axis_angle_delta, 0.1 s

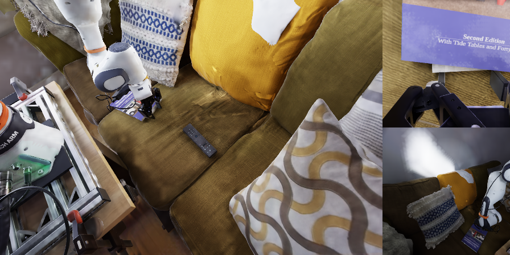R 359 75 174, -1 -13 -99, 89 44 -7, 60. Camera 253 -470 893, 21 44 -87, 77 -63 -13

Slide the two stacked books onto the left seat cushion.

position: 0.3 -0.2 -0.1; rotation: 0.57 -0.81 0.12 0.2; gripper: 6.0
